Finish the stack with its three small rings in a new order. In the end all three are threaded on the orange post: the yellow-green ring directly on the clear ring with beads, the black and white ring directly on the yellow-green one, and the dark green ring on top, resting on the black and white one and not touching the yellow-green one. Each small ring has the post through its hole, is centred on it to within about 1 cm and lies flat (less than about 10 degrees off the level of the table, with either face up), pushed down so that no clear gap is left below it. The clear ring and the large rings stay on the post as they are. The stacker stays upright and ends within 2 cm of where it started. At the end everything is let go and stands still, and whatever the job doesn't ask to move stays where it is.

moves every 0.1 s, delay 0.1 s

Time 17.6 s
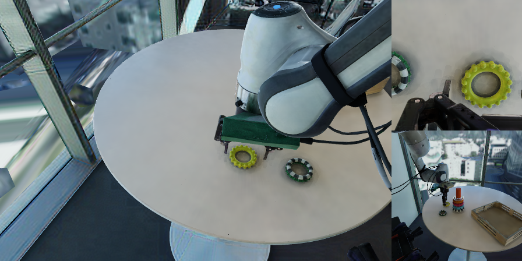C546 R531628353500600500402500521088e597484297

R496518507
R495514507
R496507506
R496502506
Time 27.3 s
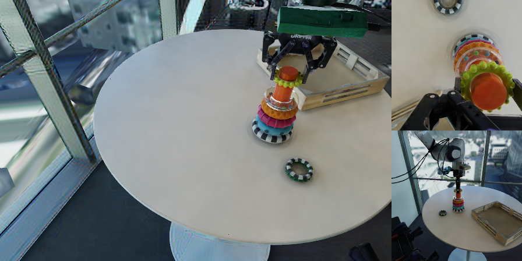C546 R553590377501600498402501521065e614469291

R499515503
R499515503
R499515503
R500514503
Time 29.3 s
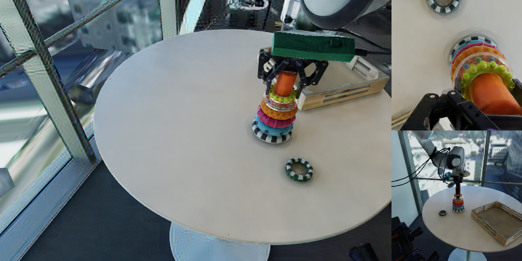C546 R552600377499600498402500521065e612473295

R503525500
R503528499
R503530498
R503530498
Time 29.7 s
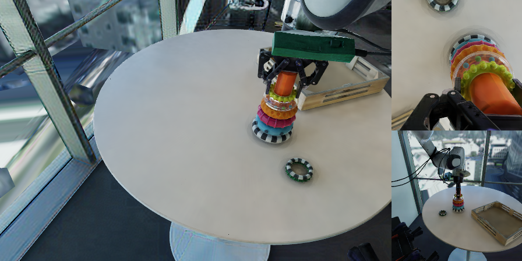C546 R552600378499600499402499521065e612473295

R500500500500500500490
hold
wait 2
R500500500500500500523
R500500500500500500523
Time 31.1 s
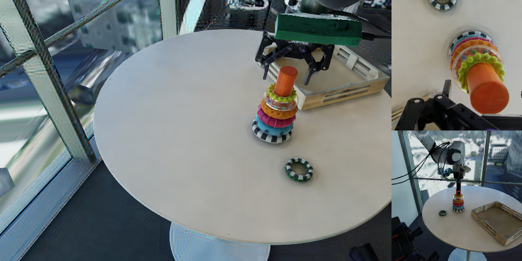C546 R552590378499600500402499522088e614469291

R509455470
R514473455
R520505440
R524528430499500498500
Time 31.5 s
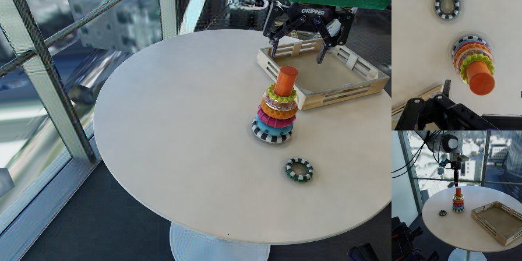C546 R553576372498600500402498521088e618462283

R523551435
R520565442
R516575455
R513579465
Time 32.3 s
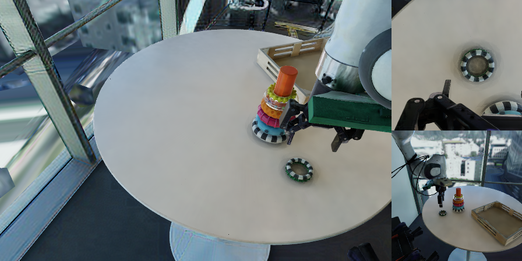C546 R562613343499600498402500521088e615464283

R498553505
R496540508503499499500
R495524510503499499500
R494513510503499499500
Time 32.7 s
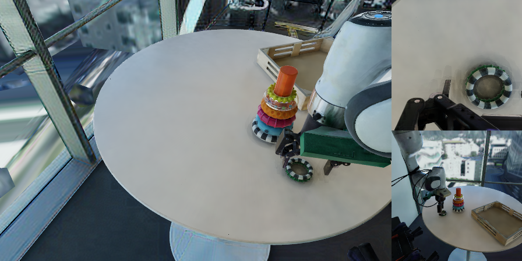C546 R563628341499600497402500521088e609471291

R495504509
R497499508
R498500507
R499500506
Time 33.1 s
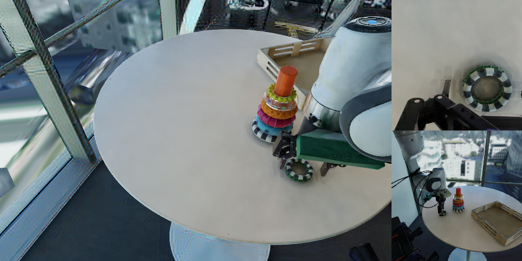C546 R562630342499600498402500521088e608473293

R499500506
R499500506
R499500506
R499500506
R499500505
R499501503
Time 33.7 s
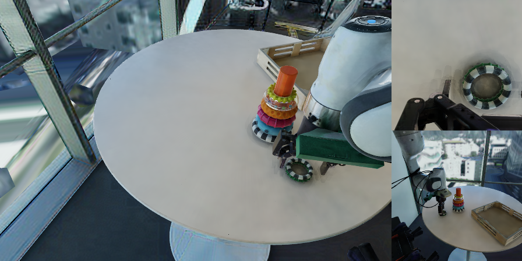C546 R562629343500600499402500521088e608473292

hold
hold
hold
hold
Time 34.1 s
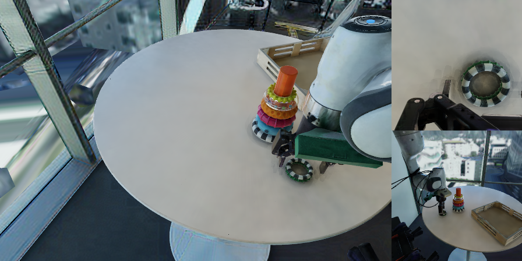C546 R562629344500600500402500521088e608473292

hold
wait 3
R500501500500500500460
R500500500500500500460
R500500500500500500460
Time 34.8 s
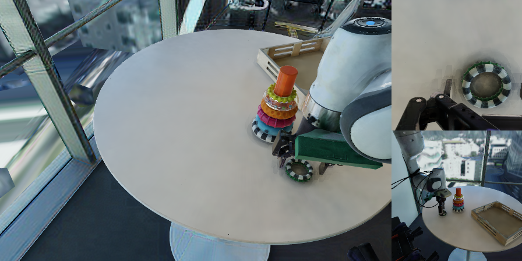C546 R562630343500600500402500521081e607473292

R500500500500500500460
R500500500500500500460
R500500500500500500460
R500500500500500500460
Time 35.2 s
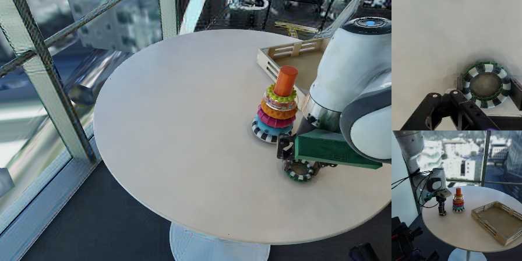C546 R562630343500600500402500521061e607473292

R500500500500500500460
R500490500
R500481500
R500459502
R500439502
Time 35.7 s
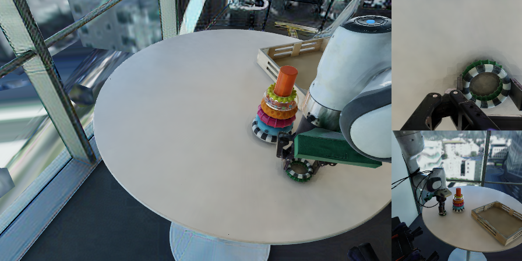C546 R561628344500600501402500521061e608472291

R501421504
R501410505
R499407509
R498409512497500500490
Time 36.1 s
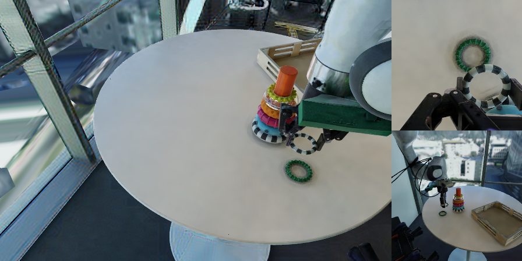C546 R560609349501600503402500521061e614464283

R496416520497499501490
R493422526496499501490
R489434535496499501490
R485443543495498501490
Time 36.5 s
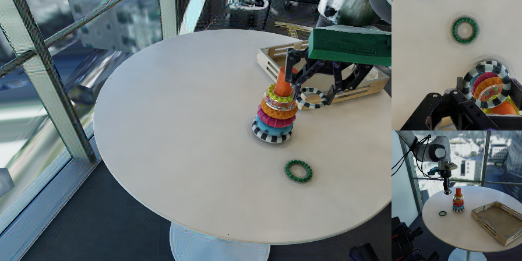C546 R559584358501600504403500522061e621458275

R483466545495498501490
R482486546495498501490
R483513538495498501490
R486531530495498501490
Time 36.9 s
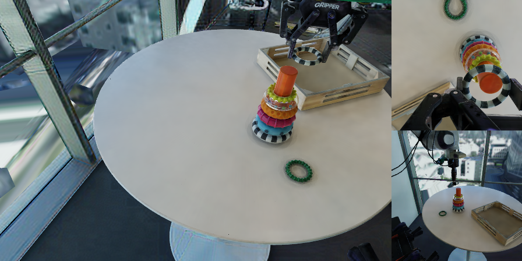C546 R556572372501600504403500523061e620460279

R489534517495498500490
R492530509496498501490
R493517505497498501490
R495506502498498502490
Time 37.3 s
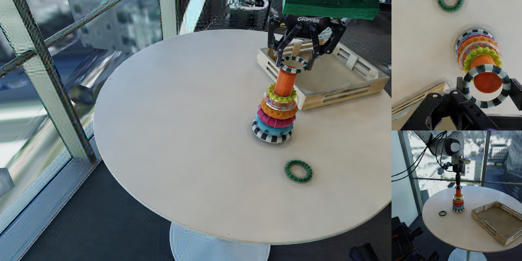C546 R554582378502600501403502523061e616466287

R496498501498498502490
R496496500499498502490
R497496499498498502490
R498498498498498502490
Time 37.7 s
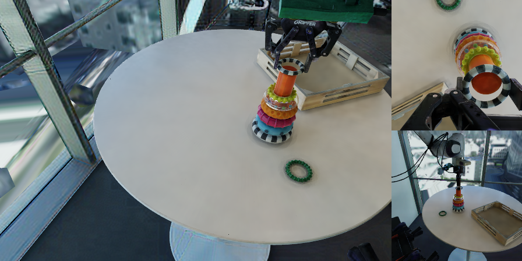C546 R553583379502600501403501523061e615467288

R498498497498498502490
R499499497
R499499497
R499499497
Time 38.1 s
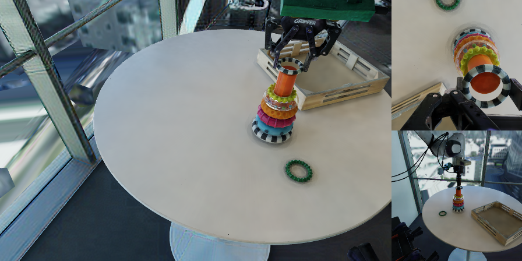C546 R553582379500600500402500521061e615467289

R499499498
R500499498
R500499498
R500499498
hold
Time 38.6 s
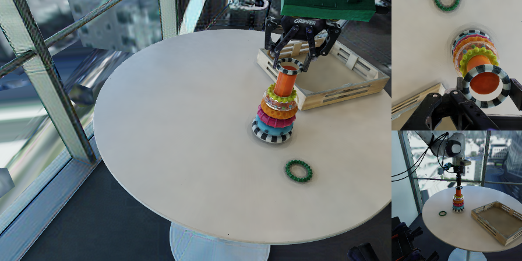C546 R553582378500600500402500521061e615467289

hold
R501499498
R500499497
R500499497
R500499498
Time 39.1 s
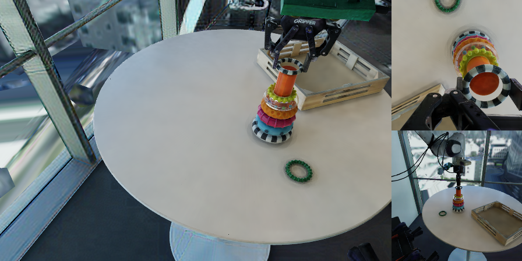C546 R552582378500600499402500521061e615467289

R501499498
R501499498
R501499498
R501500498
R501500498
R501500498
R502500498
R501501498
R501501499
hold
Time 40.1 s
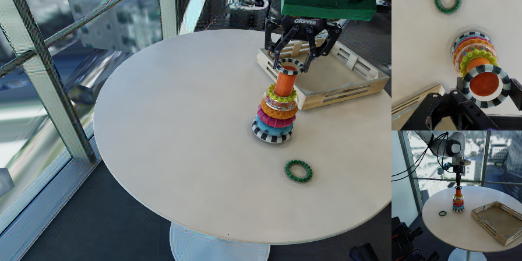C546 R552582377500600499402500520061e615467288

hold
R500503501
R500506501
R499507502
R499509503
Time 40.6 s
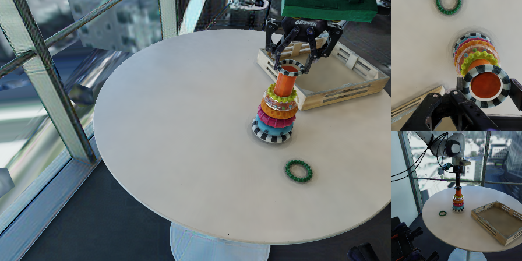C546 R553583377500600499402501521061e615466288

R498510504
R497510505
R497513505
R497516505
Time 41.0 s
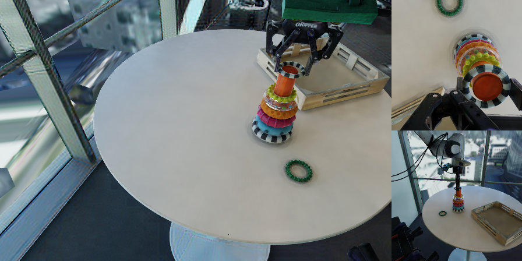C546 R553583376500600499402501521061e615466288

R497516505
R498519504
R497519505
R496516506
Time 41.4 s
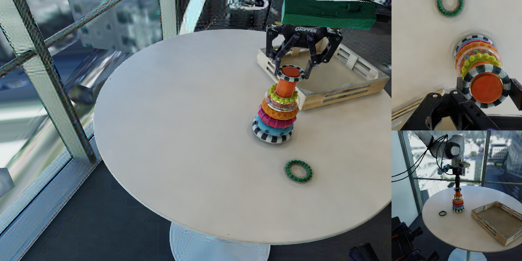C546 R553586376501600498402501521061e615467289

R496515507
R496515507
R496514507
R496515507
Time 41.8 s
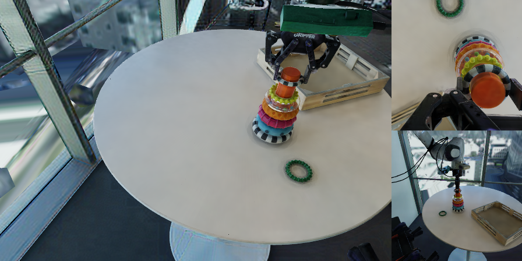C546 R554588375500600498402501521061e614468290

R496515507
R496514508
R496515508
R496515508
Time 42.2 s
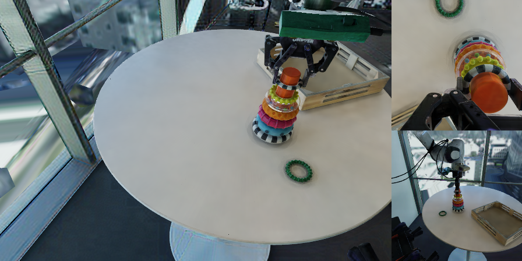C546 R553591375500600498402501521061e614468290

R497515507
R497515507
R497516507
R497514508
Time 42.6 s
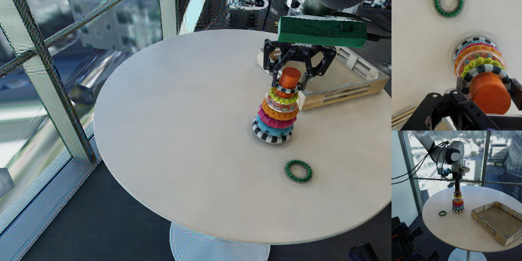C546 R553593375500600498402501521061e613469291

R497515508
R497516508
R497515508
R497515507
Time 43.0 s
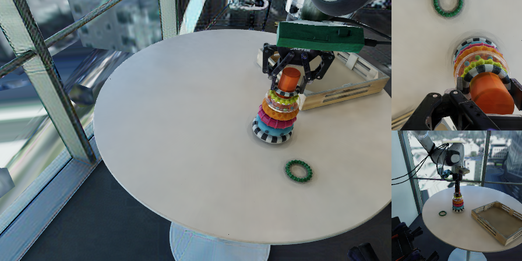C546 R553595375500600498402501521061e613470292

R497515507
R498515507
R498516507
R499518505
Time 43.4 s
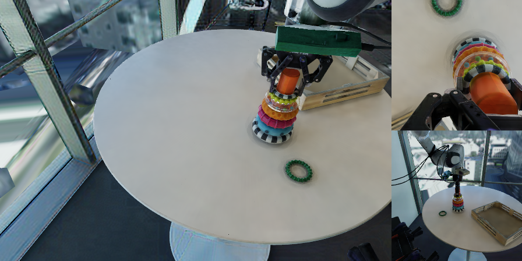C546 R553597376500600498402500521061e613471293

R500520504
R501523503
R501525502
R502527501
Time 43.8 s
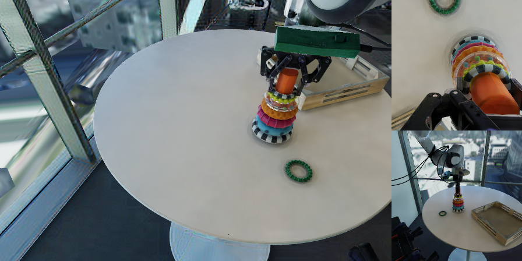C546 R553597376499600499402499521061e612471293

R502530501
R502529500
R502529500
R502529500
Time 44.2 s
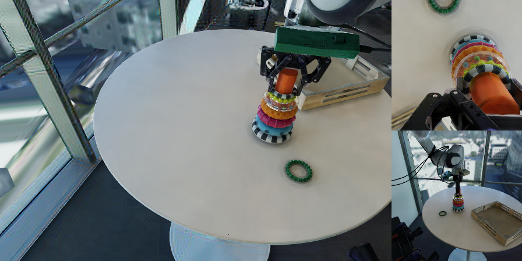C546 R552598377499600500402499521061e612471293

R502529500
R502529500
R502529500
R502529500
R502529500
R502529500500499498527
R502529500500499498527
R502529500500499498527
R501525502500499498521
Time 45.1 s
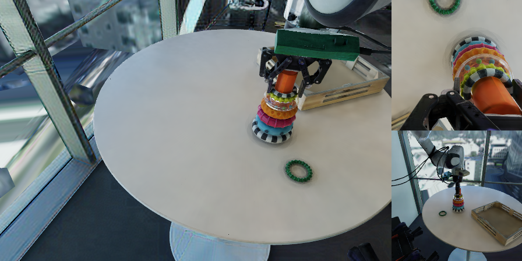C546 R553599376499600499402499521071e612471293

R501508503501500499512
R501498503
R501478503
R501458503
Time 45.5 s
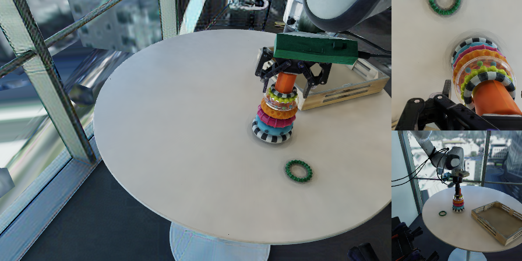C546 R553600376499600499402499521088e612471293

R503445495
R505438487
R510453469
R515472452
